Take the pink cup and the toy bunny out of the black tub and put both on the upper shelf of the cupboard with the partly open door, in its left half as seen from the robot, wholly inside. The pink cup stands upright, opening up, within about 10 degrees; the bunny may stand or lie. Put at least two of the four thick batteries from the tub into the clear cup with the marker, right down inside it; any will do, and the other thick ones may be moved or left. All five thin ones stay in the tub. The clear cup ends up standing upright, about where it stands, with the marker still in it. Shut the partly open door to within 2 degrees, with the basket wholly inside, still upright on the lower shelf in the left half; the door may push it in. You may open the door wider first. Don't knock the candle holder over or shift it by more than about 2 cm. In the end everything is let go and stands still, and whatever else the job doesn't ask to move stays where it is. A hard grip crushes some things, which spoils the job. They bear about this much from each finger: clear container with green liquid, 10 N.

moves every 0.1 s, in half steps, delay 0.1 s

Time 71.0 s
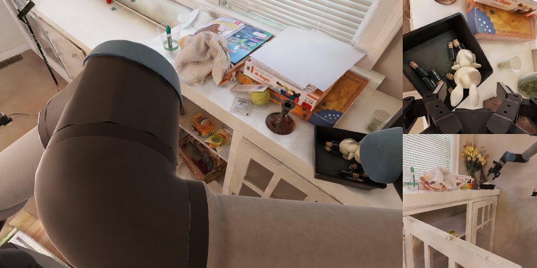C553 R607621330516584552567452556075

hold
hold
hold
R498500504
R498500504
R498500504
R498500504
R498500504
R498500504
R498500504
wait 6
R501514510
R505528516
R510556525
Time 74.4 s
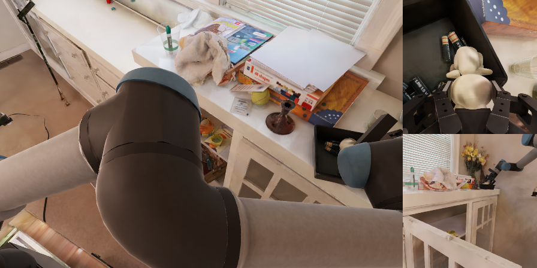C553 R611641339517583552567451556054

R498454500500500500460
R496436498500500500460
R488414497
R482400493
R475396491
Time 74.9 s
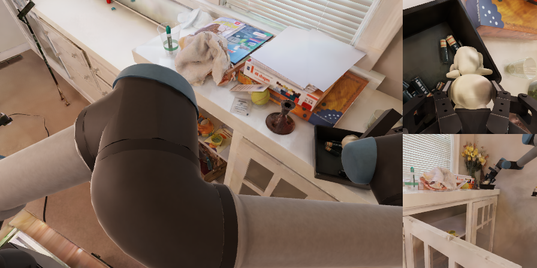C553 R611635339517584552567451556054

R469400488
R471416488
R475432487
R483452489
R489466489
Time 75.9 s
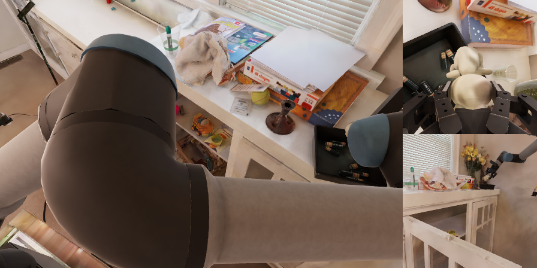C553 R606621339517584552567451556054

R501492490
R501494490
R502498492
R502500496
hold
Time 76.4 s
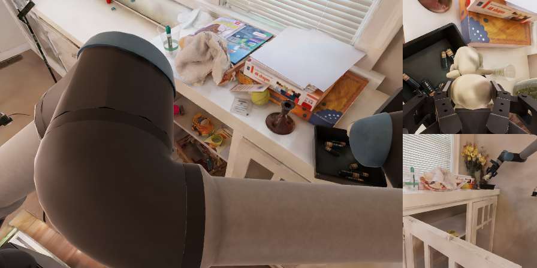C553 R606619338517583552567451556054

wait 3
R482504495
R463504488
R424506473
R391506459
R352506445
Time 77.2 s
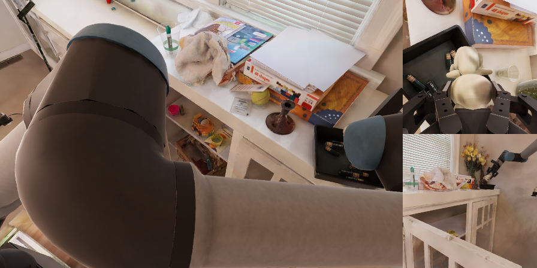C553 R602620336517583552567451556054

R324508435
R302518440500502500490
R288528447500504500490
R286548471502510500490
R285566495504516500490
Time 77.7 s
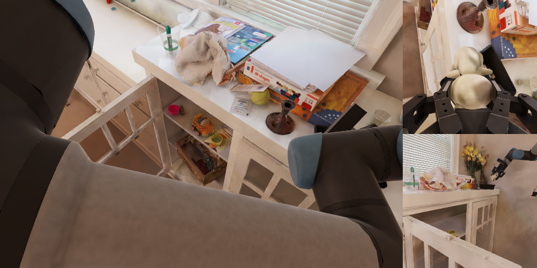C553 R576622328517584552567451556054

R297590530506522500490
R309606558508528502490
R323620585510532501490
R332630606510534501490
R339634618510536501490
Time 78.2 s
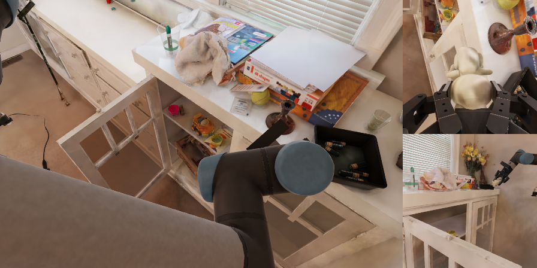C553 R548636331524582552574450545054

R341640626510536501490
R341642628510536503490
R342644630512536503490
R341644628512536503490
R341646628512536503490
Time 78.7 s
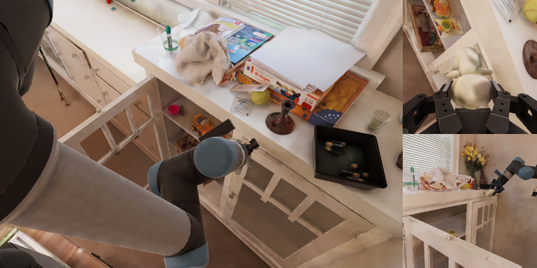C553 R526657349533579551582449527054

R341646628510536503490
R341646628510536503490
R341646628510536501490
R341646626510536501490
R341646626512536501490
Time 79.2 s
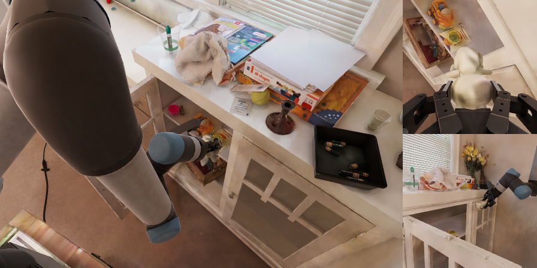C553 R504678367542577548586449507054

R341646626512536501490
R348644633512536501490
R354642641510534501490
R373634656510530501490
R388624667508526502490
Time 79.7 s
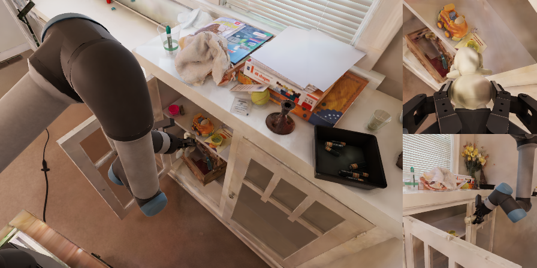C553 R481702388551575542585450486054

R413610680506520502490
R431598689504516502490
R456584697502510500490
R472574702
R484564701
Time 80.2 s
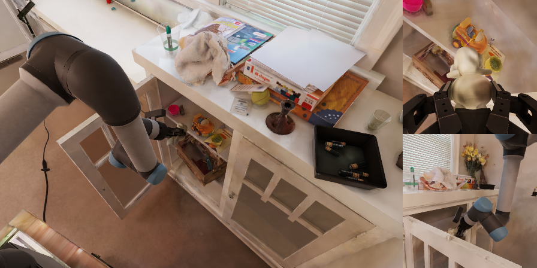C553 R473716415555574539584451476054

R492558699
R495550679
R496542659
R493534623
R490526593
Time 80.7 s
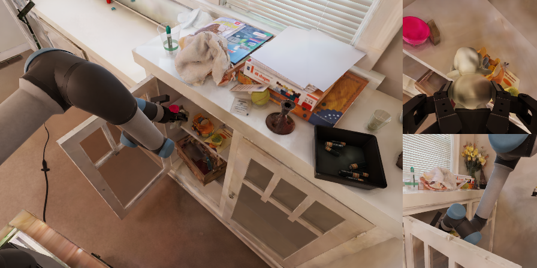C553 R474723440555574539583451475054

R488520561
R484516537
R483512521
R483510511
R482508507
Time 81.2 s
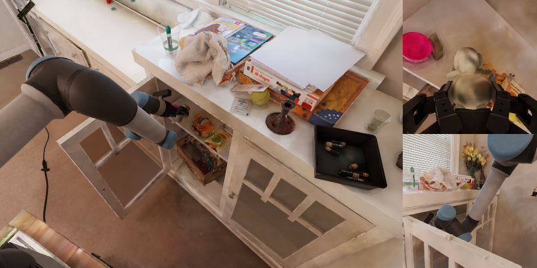C553 R475725449555574539583451475054

R484508503
R488506501
R492504500
hold
hold
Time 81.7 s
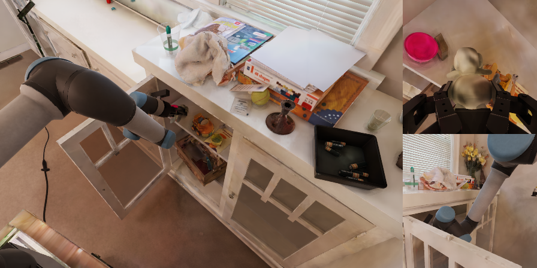C553 R473726450555574539584451476054

hold
R504498498
R504498498
R504498498
R504498500
R504498500
R504496500
R504498500
R504498500
R504496500
R504498500
R504498500
R504498500
R504496500
R504498500
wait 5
R509504515
R518510529
R535522552
R546536569
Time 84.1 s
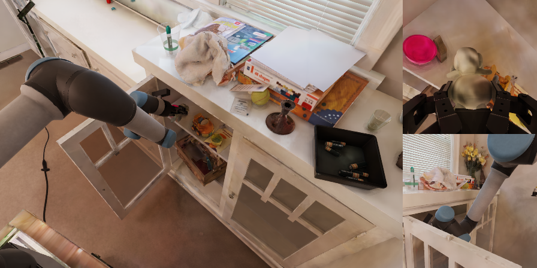C553 R474725452555573539583450476054

R557546581
R561550588
R559550583
R555548575
R546546557
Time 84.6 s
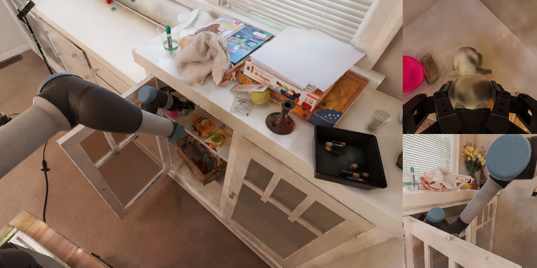C553 R483730464555573540583450475054

R537542544
R530540530
R523538521
R515532511498500502514
R508526504498500502514
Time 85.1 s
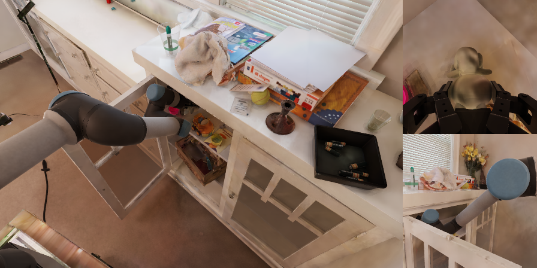C553 R489734472555573540583450475054

R504522498498500502514
R500518496498500502514
R498516494498500502511
R498516494
R496514494
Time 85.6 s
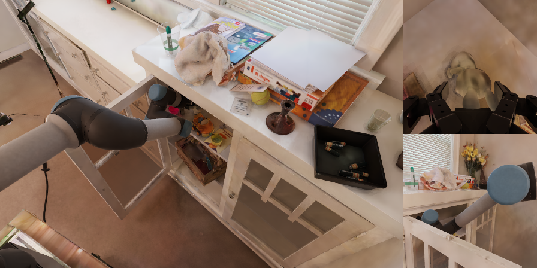C553 R490735473555574540584451476068

R498512494
R498508496
R498504498
hold
hold
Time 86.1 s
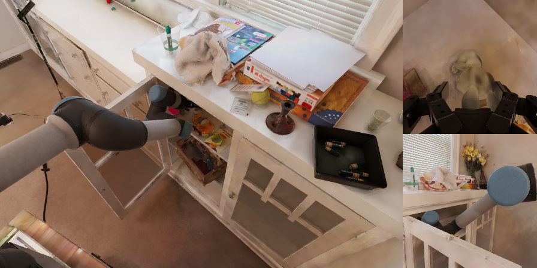C553 R490737472554574539584451476068

hold
R492484492
R483470483
R468452464
R455436451
R441432423
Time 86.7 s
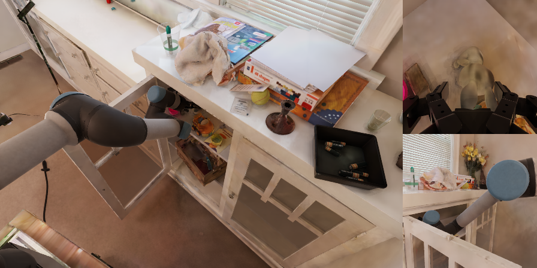C553 R488736469554575538584451476068

R428434402
R412444373
R403454350
R399458330
R399460318
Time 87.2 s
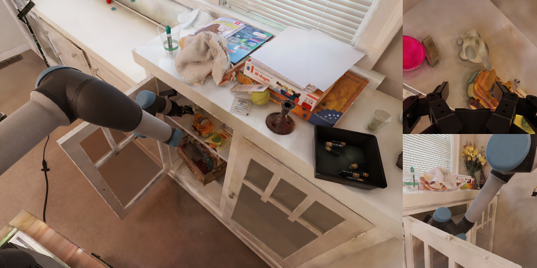C553 R477729449554575538584451475068

R416448309
R436438302
R472416299
R502400298
R532382306504504498500
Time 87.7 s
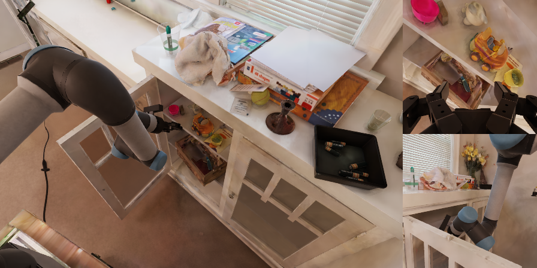C553 R467722419554575538584452476068

R553370312506506500500
R576358325508516502494
R592350336512522503494
R609342353514532505489
R620338364518538507489
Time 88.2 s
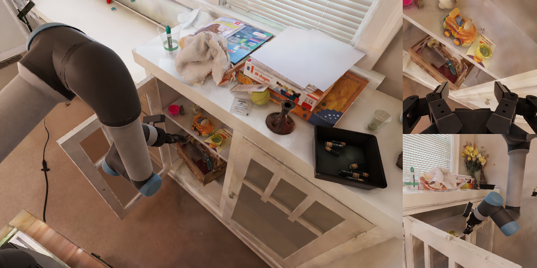C553 R475705394555574537583453470065

R629334374520542507489
R635334378523546509490
R637334381523548509489
R637334381523550509489
R637334381521550509489
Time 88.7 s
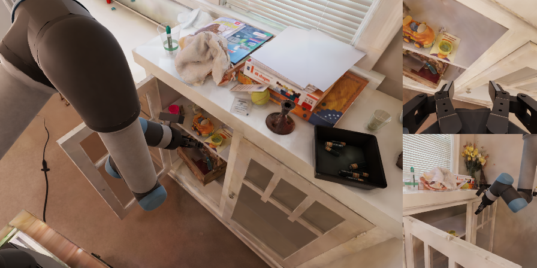C553 R497680373560574531575462446052

R637334381521550509489
R637334381521550509489
R637334381523550509490
R637334381523550509489
R637334379523550511490
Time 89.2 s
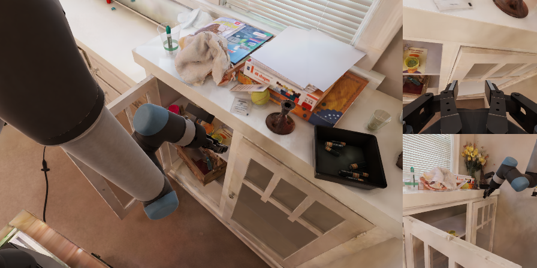C553 R517656355563574523559473424037

R639334381523548511489
R641334381523548509489
R654346390521546509488
R666356398518544507488
R681386419516538507493
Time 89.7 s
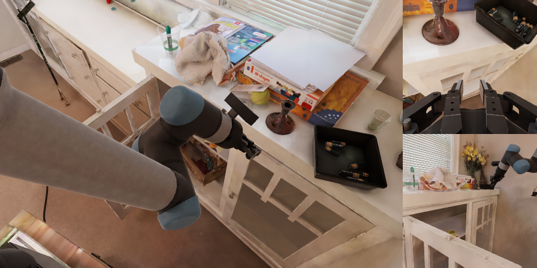C553 R537636340564576516541484410026

R692410436512530505494
R702444462510522503500
R707472479506514502500
R706498495504508500500
R703514506
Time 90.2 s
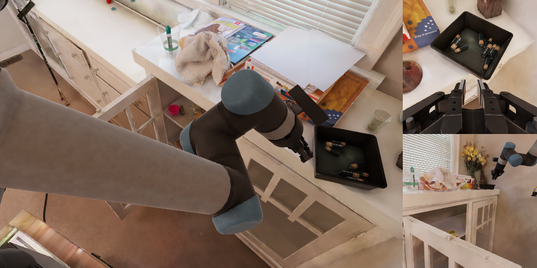C553 R565625331563577511528491404019

R681520509
R659522512
R623516509
R593512506
R560506504
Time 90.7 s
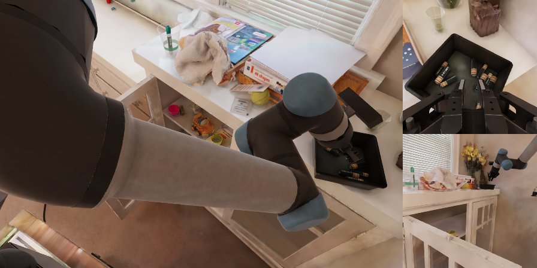C553 R592628333564576511526491404019

R536502502
R520500501
R510498499
R506498500
hold
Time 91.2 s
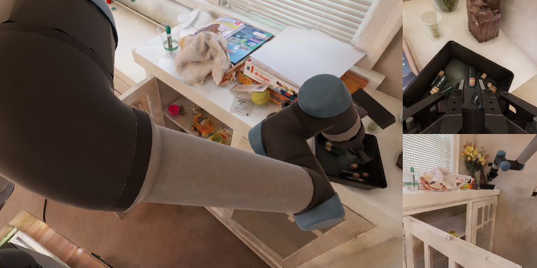C553 R597628333564576511526491404019

hold
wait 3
R508512502498502500500
R520524503496502498500
R540548506492504498500
R557566511488504497500
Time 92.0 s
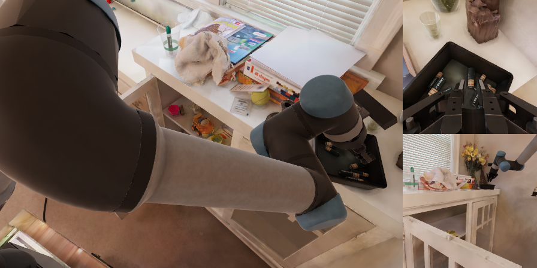C553 R598629332564576510526490404019

R561574514486504497500
R559578520486504497500
R545574521490502497500
R533568520492500498500
R519556521
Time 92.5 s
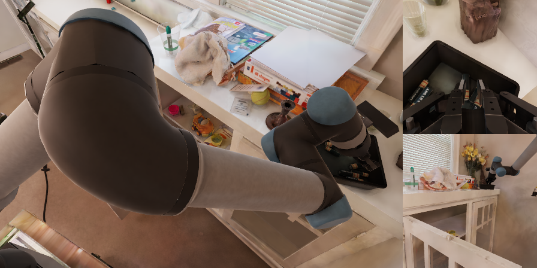C553 R608641332565576503523484404019

R509544519
R501530520
R497520518
R493518516500498500481
R493512516500498500481
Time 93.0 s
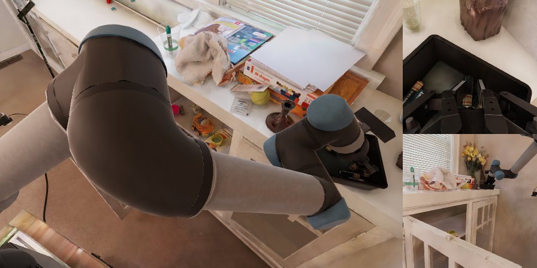C553 R610646332566575502523483404019

R493508516500498500481
R493506516
R493486512500500502493
R495464510
R494432508
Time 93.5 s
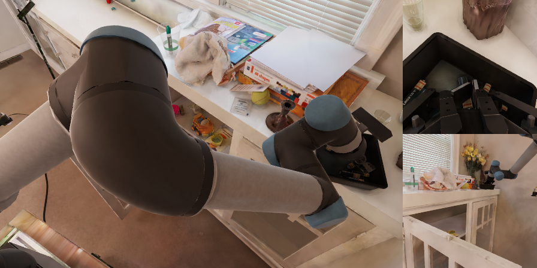C553 R609646334565576502523483404004

R494402506
R492382508
R489370509
R487384509
R487400509
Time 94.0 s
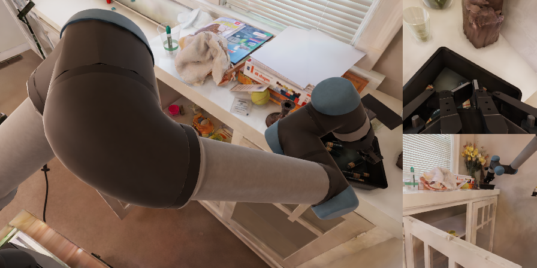C553 R608635335565576502523483404004

R490428507
R494450504
R496466502
R498476502
R498480502
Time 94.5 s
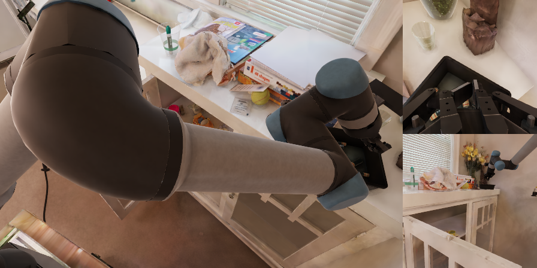C553 R607626335565576502523483404004

R498484502
R498490502
R500494500
hold
hold
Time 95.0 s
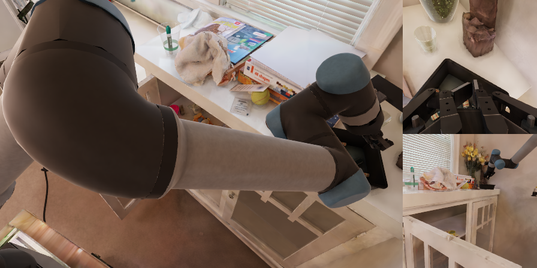C553 R607623336565576502523483404004

R500504500
R500504500
R500504500
R500504500
R500504500
R500504500
hold
R500504500
hold
R500504500
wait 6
R494508496504496500514
R488514493508492502500
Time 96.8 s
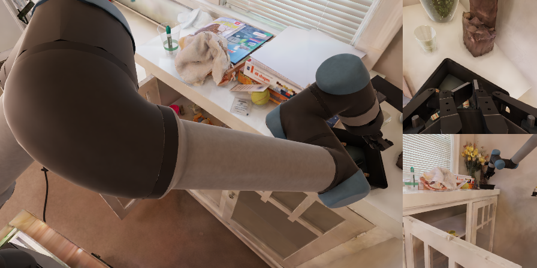C553 R607624336565576502523483404004

R477528487514484505510
R469534478520478507510
R466536470524476507508
R466534466524476507500
R472526468522482505509
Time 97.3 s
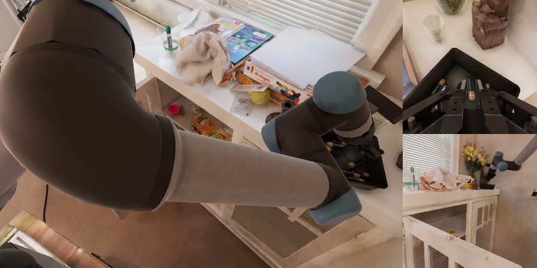C553 R603630336562577514532491406014

R478518471518486503510
R488506475512492501500
R497498478508496500500
R501492480
R505490482
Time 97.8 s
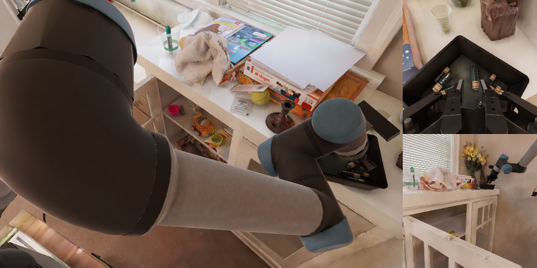C553 R599635334559577525540500408024

R505488484
R507486484
R507488484
R505490488
R504494492
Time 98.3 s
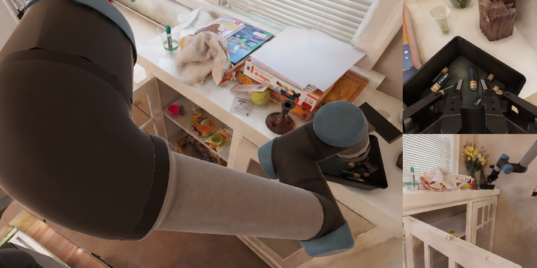C553 R599633332559576526539500408024

R502498498
hold
hold
R498502504
R498502504
R498502504
R498502504
R498502504
R498502504
R498502504
R498502504
R498502504
R498502504
R498502504
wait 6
R510512503
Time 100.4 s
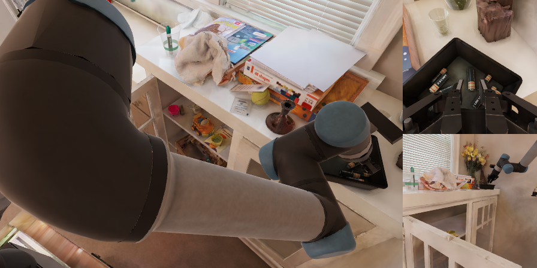C553 R599633332559576526539500408024

R518524507498498500500
R533540512498496500500
R545554517
R543558517500496500496
R541558518
R531554514
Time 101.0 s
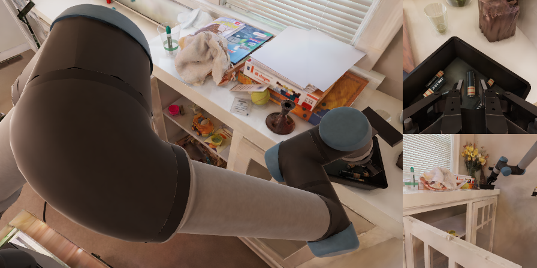C553 R605640334559577526540500409024

R523550511
R514540507
R510532503
R506520502
R504512502
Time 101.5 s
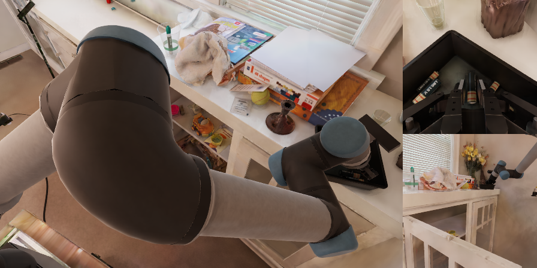C553 R607646335558577526541500409020

R502506502500498500480
R502502500500498500480
R502500500500498500480
hold
R502500498500500500487
